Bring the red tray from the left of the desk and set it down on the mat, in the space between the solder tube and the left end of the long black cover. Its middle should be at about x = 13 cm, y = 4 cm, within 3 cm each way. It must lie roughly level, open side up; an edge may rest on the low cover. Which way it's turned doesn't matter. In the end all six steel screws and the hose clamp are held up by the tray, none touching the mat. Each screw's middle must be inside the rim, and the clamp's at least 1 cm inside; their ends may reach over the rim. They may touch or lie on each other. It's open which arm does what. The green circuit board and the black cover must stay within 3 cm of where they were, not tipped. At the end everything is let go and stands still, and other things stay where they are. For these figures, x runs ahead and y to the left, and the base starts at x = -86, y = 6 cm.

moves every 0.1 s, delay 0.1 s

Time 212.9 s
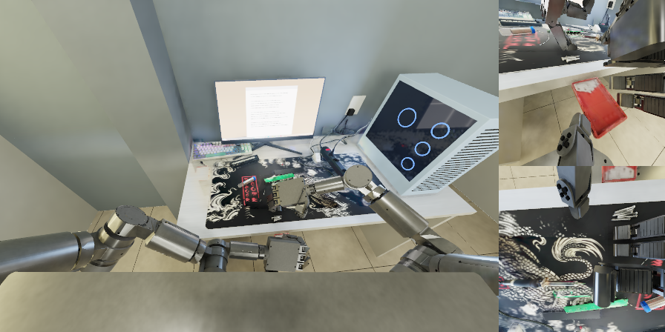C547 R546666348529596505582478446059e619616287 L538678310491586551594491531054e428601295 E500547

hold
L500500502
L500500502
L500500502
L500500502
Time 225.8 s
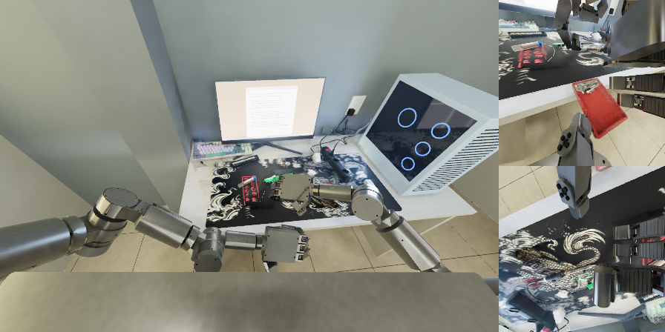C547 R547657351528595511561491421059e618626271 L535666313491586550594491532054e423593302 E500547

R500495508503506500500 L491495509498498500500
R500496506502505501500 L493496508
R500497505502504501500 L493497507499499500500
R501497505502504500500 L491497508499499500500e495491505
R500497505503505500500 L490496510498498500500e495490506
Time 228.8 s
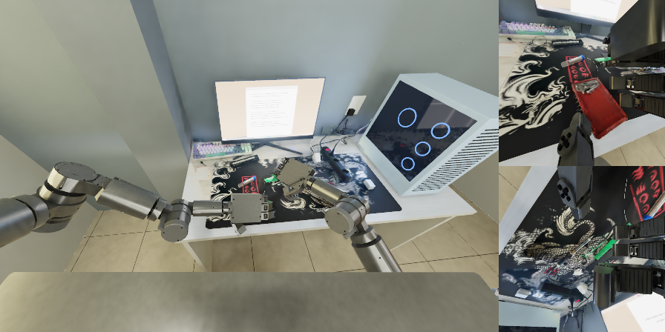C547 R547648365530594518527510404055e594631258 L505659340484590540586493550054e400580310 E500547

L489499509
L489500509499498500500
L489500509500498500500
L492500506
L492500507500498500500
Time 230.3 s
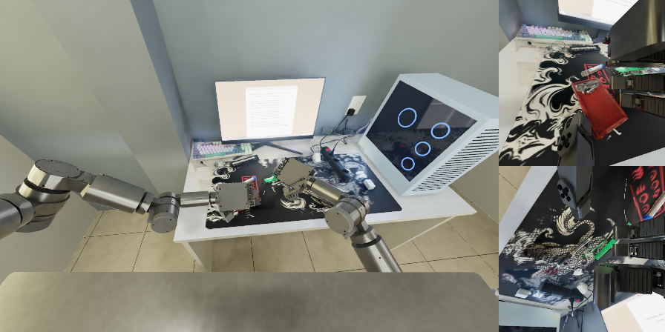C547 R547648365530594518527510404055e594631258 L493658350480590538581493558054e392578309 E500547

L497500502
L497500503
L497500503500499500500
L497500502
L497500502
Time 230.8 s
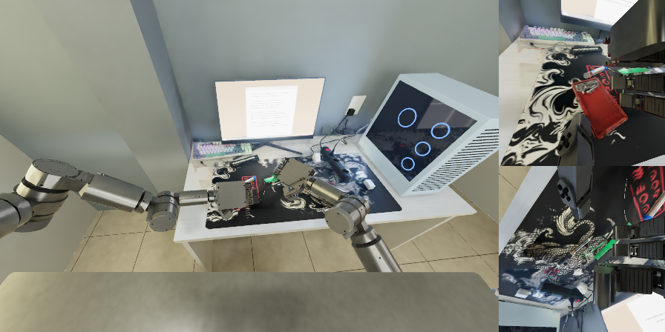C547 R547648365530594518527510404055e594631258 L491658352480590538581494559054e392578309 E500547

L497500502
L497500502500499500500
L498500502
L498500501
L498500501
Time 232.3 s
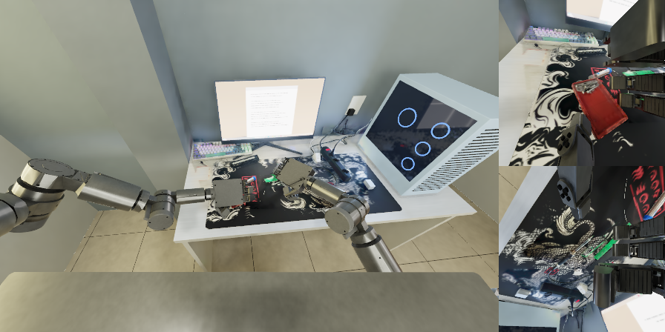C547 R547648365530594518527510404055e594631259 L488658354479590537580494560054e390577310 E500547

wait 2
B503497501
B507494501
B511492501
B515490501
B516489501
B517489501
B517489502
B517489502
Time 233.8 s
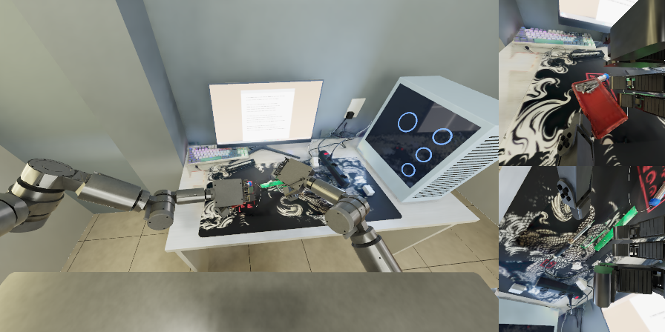C546 R547646362530594518525510404055e592630255 L488657352480590537581494559054e389576309 E500547

B517489502
B517489502
B518489502
B518489502
B518489502
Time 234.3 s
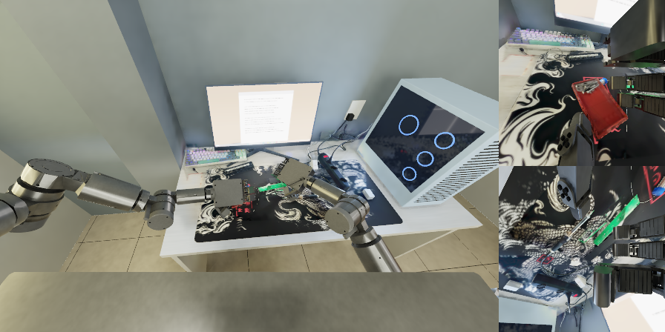C546 R548645361530594518526510404055e593629254 L489656351480590537580494559054e390575307 E500547

B517489502
B517489502
B517489502
B517489502
B517489502
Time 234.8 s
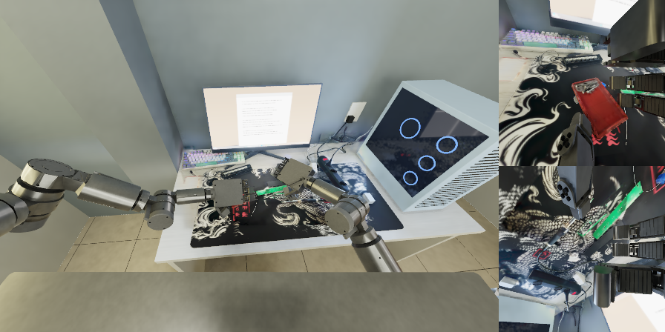C546 R545650365530594518525510404055e590634258 L486661355480590537581494559054e387580312 E500547

B517489502
B517489502
B517489502
B517489502
B517489502
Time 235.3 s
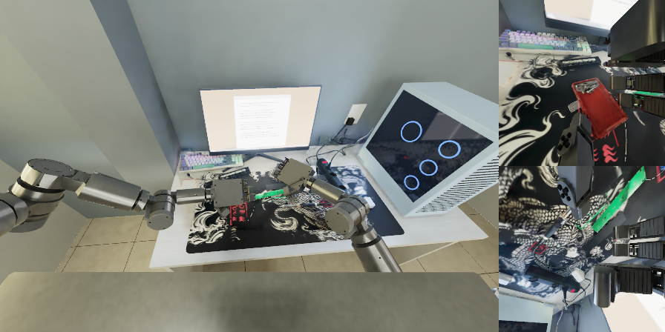C547 R543645363530594518525510404055e588629256 L484656353480590537581494559054e385575310 E500547

B517489502
B517489502
B517489502
B518489502
B518489502
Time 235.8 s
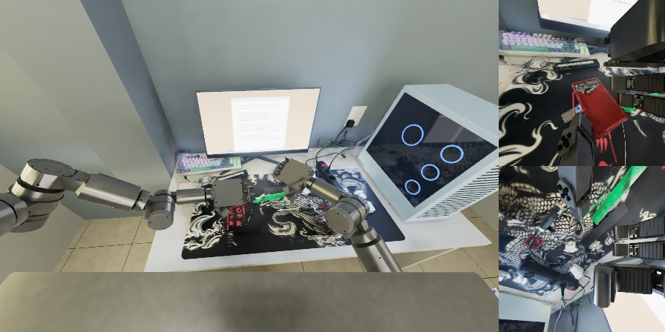C546 R543646362530594518525510404055e587630255 L484656352480590538581494559054e385575309 E500547

B518489502
B517489501
B517489502
B517489502
B517489502
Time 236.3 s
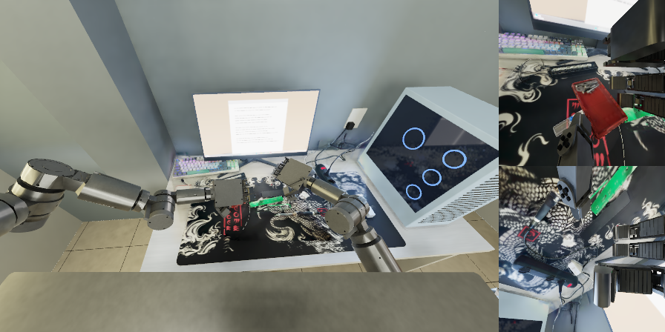C546 R541644366530594518525510404055e586628259 L482655357480590538581494558054e383574314 E500547

B517489502
B513492501
B509495501
B505497501
hold
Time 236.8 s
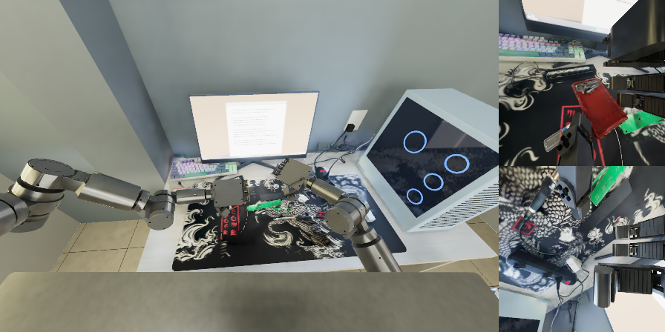C547 R545647360530594518526510404055e590630253 L486657350480590537580494559054e388576306 E500547

hold
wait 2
L504500505
L508501509499500499500
L510501510
L509501510
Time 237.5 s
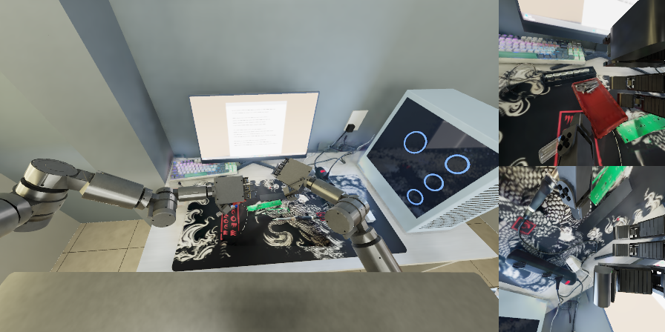C547 R545647360530594518526510404055e590630253 L488657354480591537580493560054e390577307 E500547

L509501509500501499500
L510501510
L510501510e517500501
L510501509500501499500e517499501
L509501509
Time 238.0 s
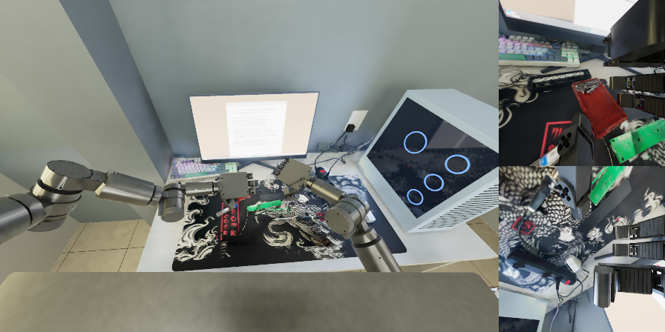C547 R545647360530594518526510404055e590630253 L492659359482592536580493559054e397578307 E500547

L508501508
L507500506499500500500
L506502505
L505504505
L504504504
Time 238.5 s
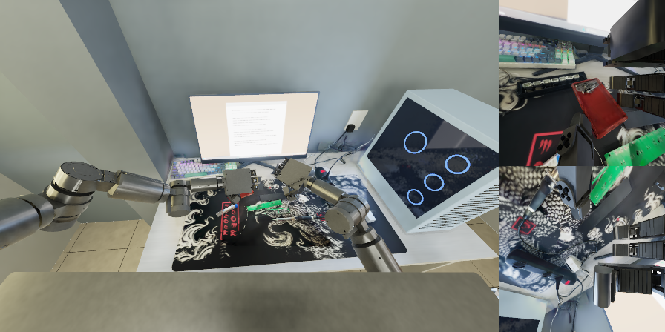C547 R545647360530594518526510404055e590630253 L496659364482592536580492559054e403579307 E500547

L504503504
L504503503500501499500
L503503503
L503503503
L502502501
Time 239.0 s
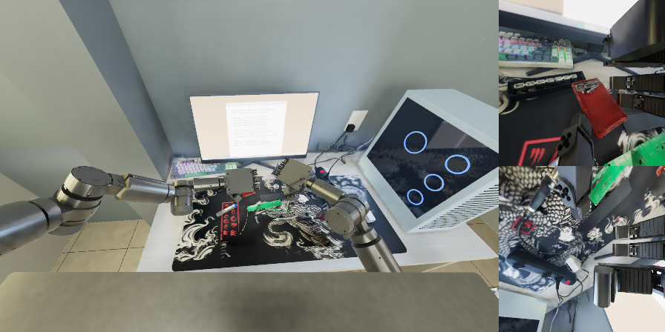C547 R545647360530594518526510404055e590630253 L497660366483592536581492559054e407582306 E500547

L501502500
L501503501
L501503501
L501503500
L501503500
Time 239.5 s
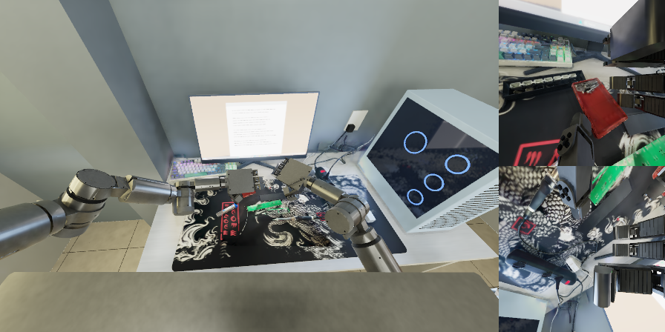C547 R545647360530594518526510404055e590630253 L497662366483592536581492559054e408583305 E500547

L501502501
L501502501
L501502500
L501502500
L500502500
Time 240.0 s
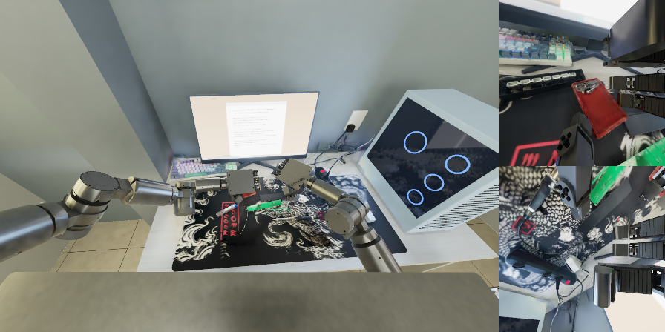C547 R545647360530594518526510404055e590630253 L498663366483592536581492559054e410584304 E500547

L500502500
L501502501
L501502501
L501502500
L501502500
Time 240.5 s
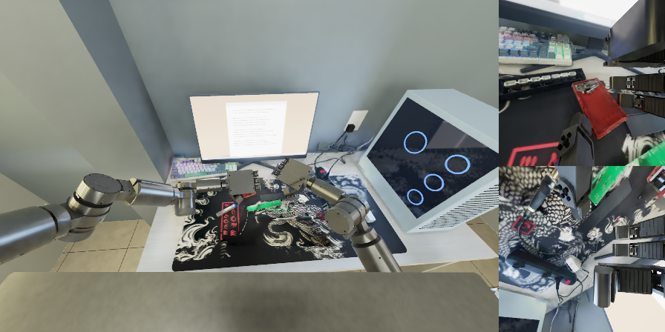C547 R545647360530594518526510404055e590630253 L498664367483592536581492559054e411586304 E500547

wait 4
L500501499
hold
L500501499
L501502498
L501502498
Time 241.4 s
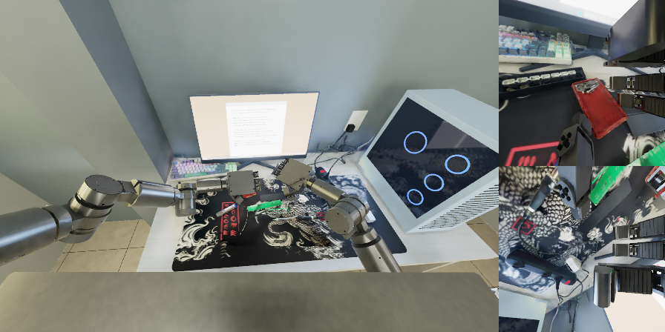C547 R545647360530594518526510404055e590630253 L498665366483592536581492559054e412586303 E500547

L500502498
L500502499
L500502499
L501502498
L500502498
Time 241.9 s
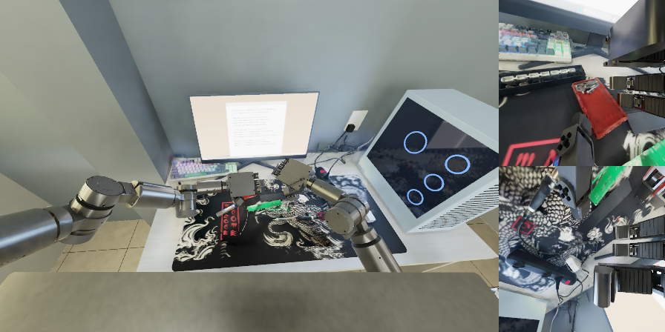C547 R545647360530594518526510404055e590630253 L499666366483592536581492558054e412587303 E500547

L500502498
L501501499
L501502499
L500502498
L500502498
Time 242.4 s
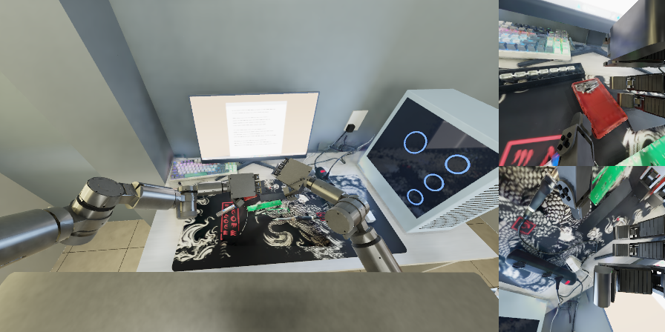C547 R545647360530594518526510404055e590630253 L499667365483592536581492558054e412588303 E500547

L500502500
L500502500
L500503500
L500503500
L500502499
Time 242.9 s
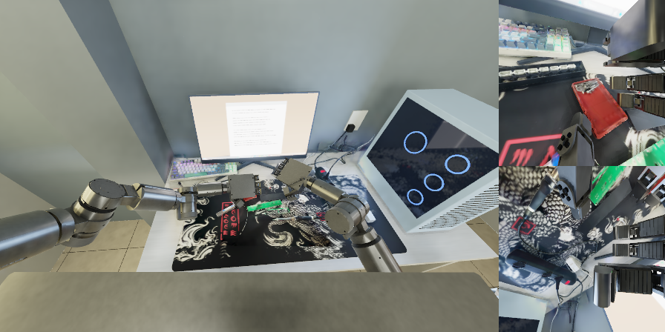C547 R545647360530594518526510404055e590630253 L499668365483592536581492559054e413589302 E500547

hold
L500502500
L500502500
hold
L500502500
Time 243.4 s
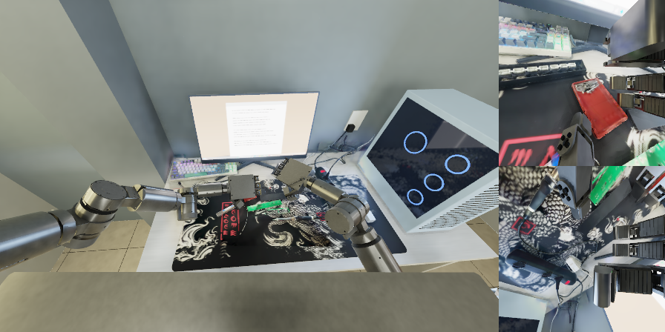C547 R545647360530594518526510404055e590630253 L499669365483592536581492559054e413589302 E500547

L500503500
L501502499
L500502499
L500503500
L500500500
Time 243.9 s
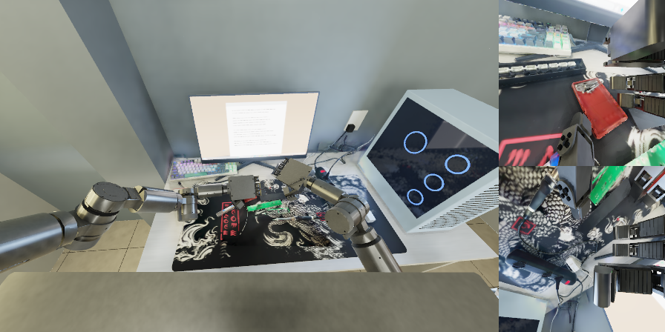C547 R545647360530594518526510404055e590630253 L499670364484592536581491558054e414590301 E500547

L500500500
hold
hold
L500500500500500500509
L500499500500500500509
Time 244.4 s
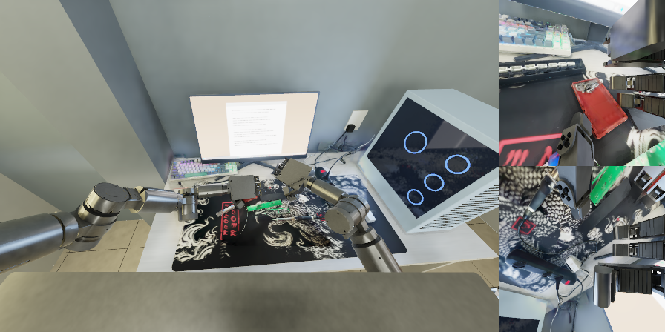C547 R545647360530594518526510404055e590630253 L499669365484592536581491558057e415590301 E500547

L500498500500500500510
L500498500500500500508
L500498500500500500512
L500497500500500500509
L499496500500500500512
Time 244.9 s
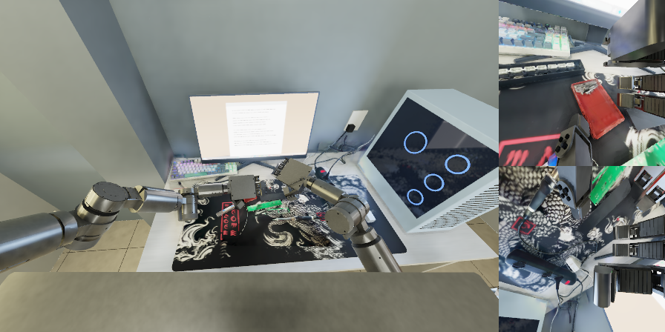C547 R545647360530594518526510404055e590630253 L500669364484592537581491558069e414589302 E500547

L499494500500500500510
L500489500500500500508
L500485500
L499477501
L499471502
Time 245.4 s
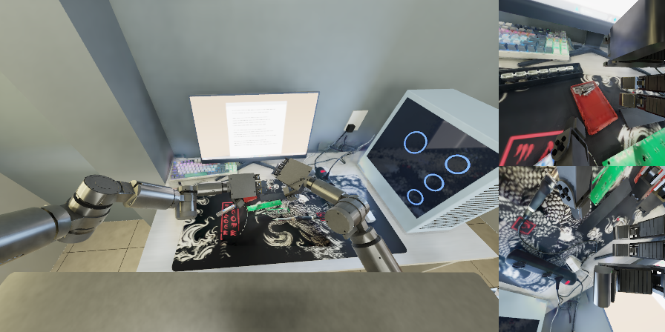C547 R545647360530594518526510404055e590630253 L500663363484592536581492558079e410585304 E500547

L499481502
L499495501
hold
hold
hold
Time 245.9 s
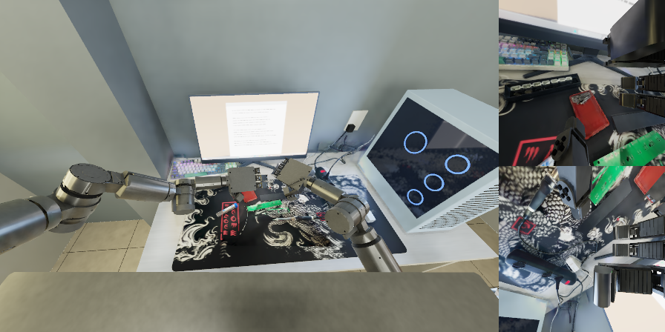C547 R545647360530594518526510404055e591630254 L500657365484592537581491558079e406579306 E500547

hold
R500502505501498501500 L495496498
R501505510501495501500 L491493496
R502506511500493500500 L489492495
R502505511500493500500 L489491495
R501503509500495500500 L491494497
R500503507500496500500 L491495497
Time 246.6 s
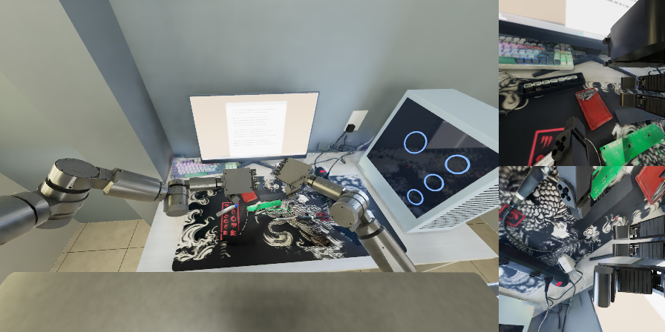C547 R545650364527594521535511407055e602629261 L495655361484592536581491558079e399576307 E500547

R500503507500496500500 L490494495
R500504507500496500500 L488493495
R500504507500495500500 L488494495
R500504507500495500500 L488494495
R500503508500496500500 L488494494
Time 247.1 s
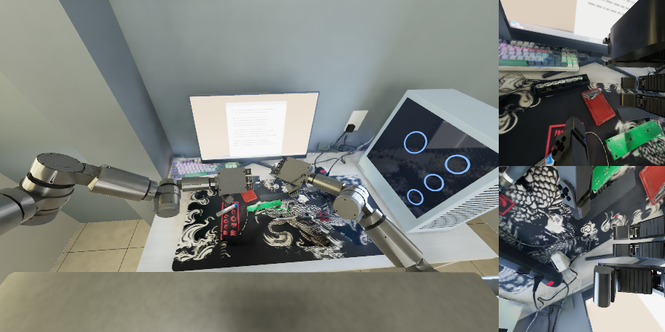C547 R545651368525594523541511410055e609626267 L490652359484592536581491558079e393573308 E500547

R499503507500496500500 L488493494
R500502504 L492496497
R499502504500498500500 L492497497
R497503505500497500500 L490497494
R497503505 L488496494e483499497
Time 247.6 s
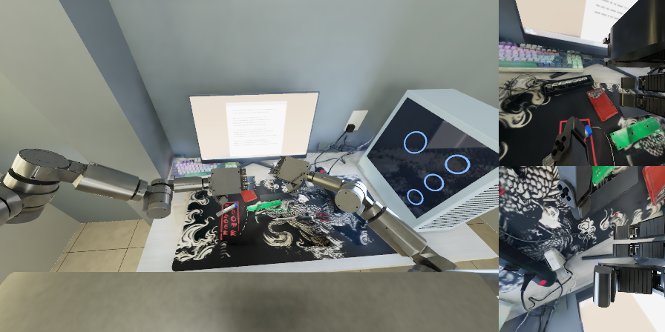C547 R544653371523594525547511413055e615621273 L484649356484592536581491558079e386570307 E500547

R497503505500498500500 L487496494e482500496
R497503505500497500500e509490512 L487496494
R498503506 L488497493
R498503506500498500500 L488497493
R497502504 L491497496
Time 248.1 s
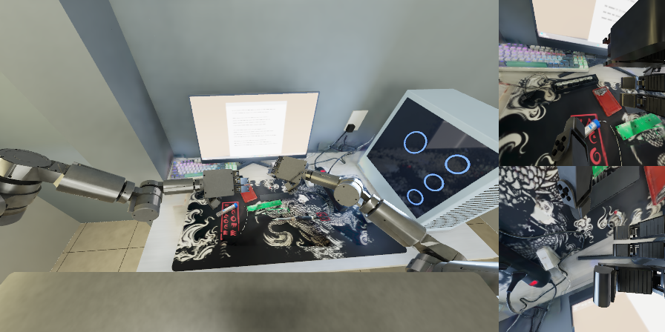C547 R543655373523594525550511414055e618618278 L479647352484592536581491558080e380569306 E500547

R497502503 L491497496
R495503503 L489496494
R494504503 L488497493e484500494
R494503504 L488497494e483501494
R494503504 L488496494
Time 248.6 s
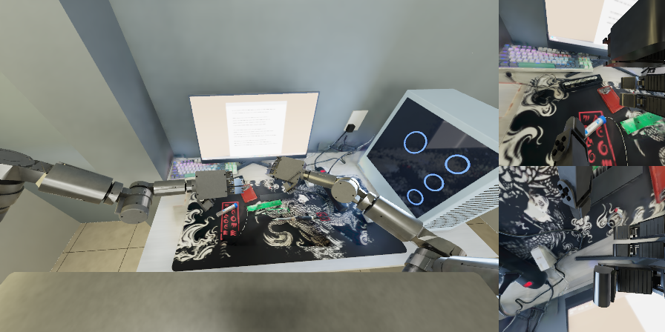C547 R541657376523594526551511415055e617616281 L473644350484592537581491558080e373566304 E500547

R494503504 L487497493
R494503503 L487497493
R496502502 L491498495
R496502502e500496505 L492497496
R494502502 L489496494
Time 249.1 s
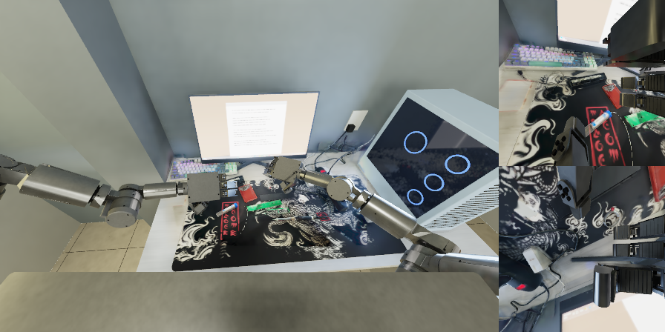C547 R539659377523594526551511415055e615615283 L467645346483592536581492558080e367565302 E500547

R494502503 L488496493e484500492
R494503503 L488497494e484502491
R494502502 L487496495
R494502502 L487497493
R494503503 L488496493
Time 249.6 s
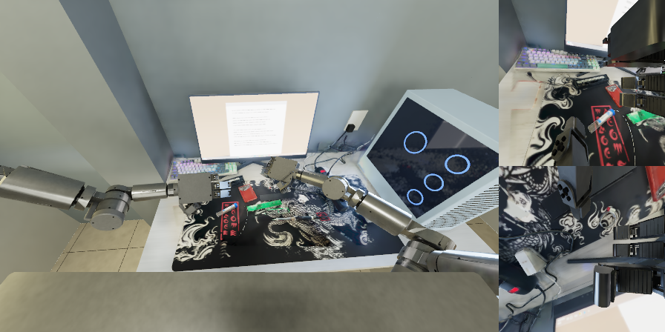C547 R536661378523594526551511415055e613613285 L461642342483592536581492558080e360564298 E500547

R495502502 L491497495
R498500500 L491498496
L489497494
L489496494e486500490
L490497495e487501490
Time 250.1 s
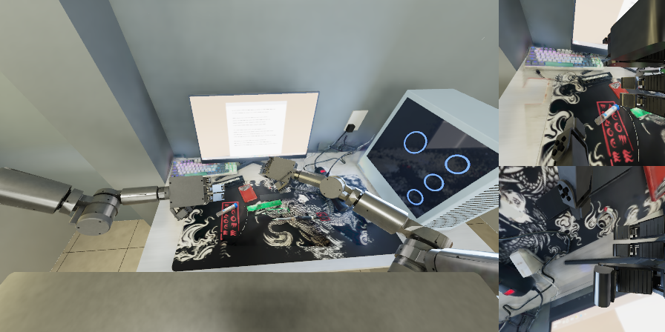C547 R535661379523594525551511415055e612613286 L455640339483591537581491558080e356562295 E500547

L490498495
L491498495
L492498496
L493498496
L494498496
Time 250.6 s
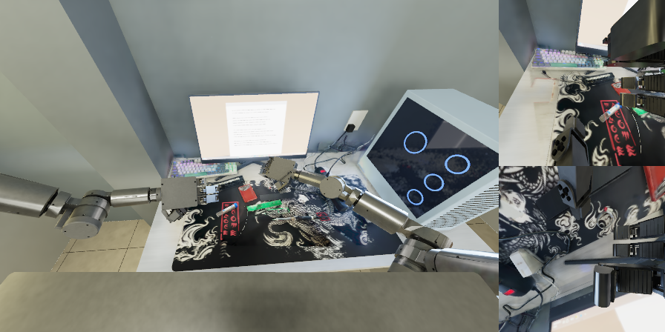C547 R535661379523594525551511415055e612613286 L451640337483592536581492558080e351561292 E500547

L494498497
L497499499
L497499499e494504495
L496499498e493503494
L495500498
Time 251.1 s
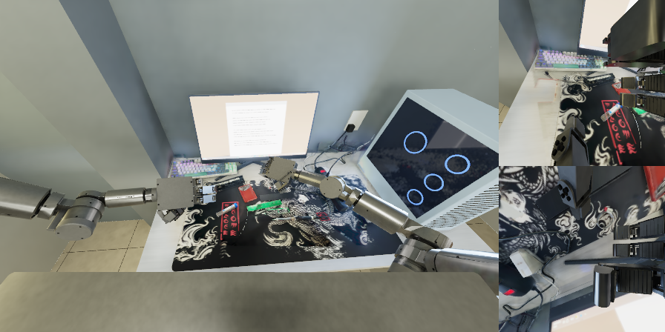C547 R535661379523594525551511415055e612613286 L449638336484591537581491558080e349560290 E500547

L496499498
L497499498
L497499498
L498499498
L498499499
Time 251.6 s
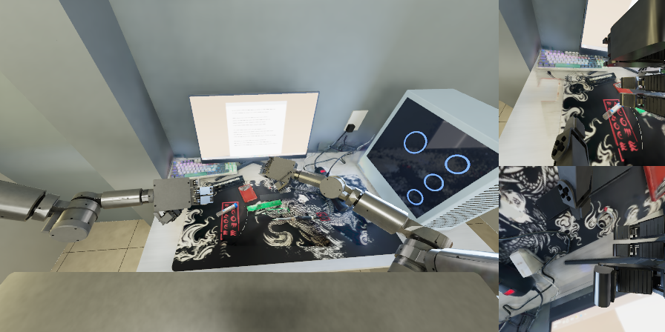C547 R535661379523594525551511415055e612613286 L447638335483592537581492558080e347560288 E500547

L498499499
L498499499
L498499499
L498499499
L498499499
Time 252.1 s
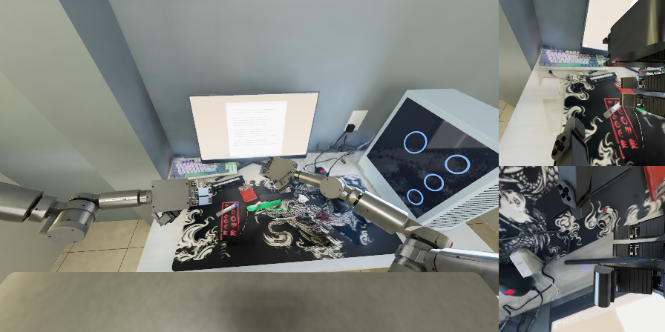C547 R535661379523594525551511415055e612613286 L446639334483592536581492558080e347560287 E500547

L498500498
L498500499
L498499499
L498499499
L498499499
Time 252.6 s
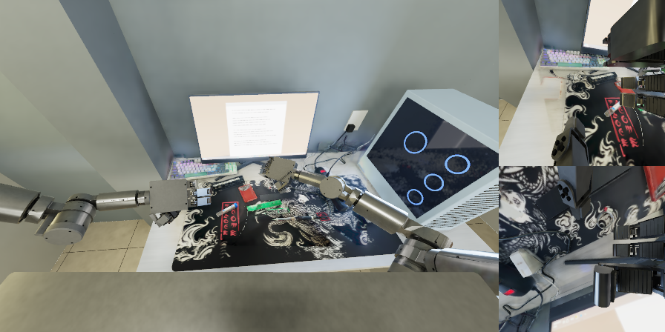C547 R535661379523594525551511415055e612613286 L445638333483592536581492558080e346559287 E500547

hold
hold
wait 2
R496503503500498500500
R491507506500497500500
R489507507499497502500
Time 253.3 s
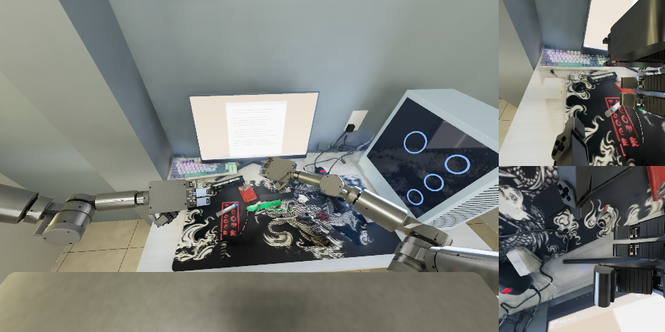C547 R534662380524593527553511416055e611612287 L445638333483592536581492558080e346559286 E500547

R488507505499497502500
R491503502498498502500
R494506501
R495510503500499500500
R495512501
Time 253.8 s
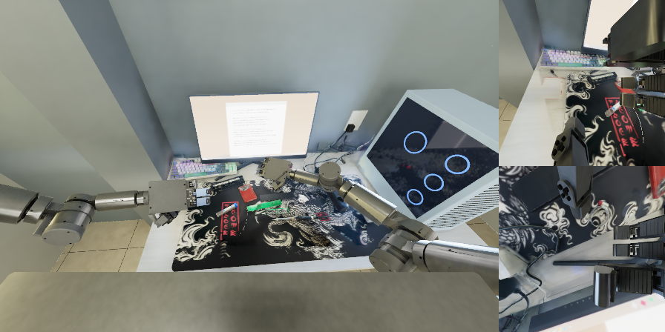C547 R530666383522594528556511418055e602610289 L445638333483592536581492558080e346559286 E500547

R497512500
R498509500499500501492
R497504501499500501492
R497503502500500500495
R497503501500500500494
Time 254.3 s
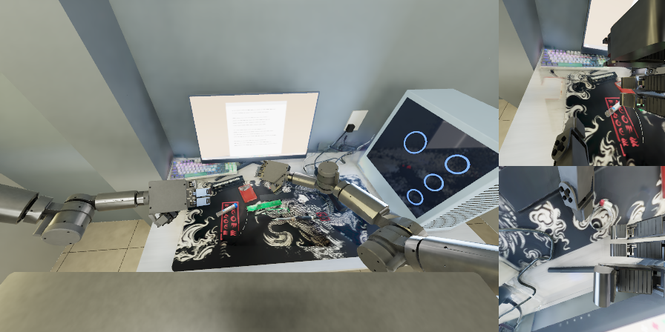C547 R529670383521594527556511418044e596609290 L445638333483592536581492558080e346559286 E500547

R498502501500500500489
R499501501499500500494
R499500501500500500493
R499500500500500500494
hold
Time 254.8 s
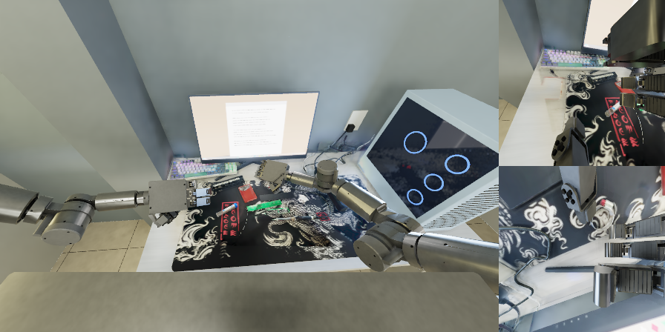C547 R528671384521594528556511418026e594607292 L445638333483592536581492558080e346559286 E500547

R500500500500500500505
hold
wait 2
R500500500500500500496
hold
hold
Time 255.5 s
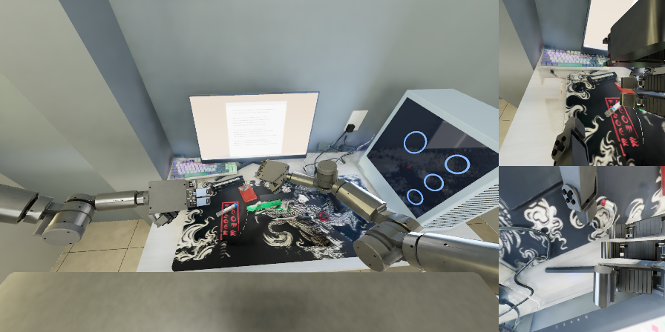C547 R528671384521594527556511418023e594607292 L445638333483592536581492558080e346559286 E500547

R500500500500500500505
hold
hold
hold
hold
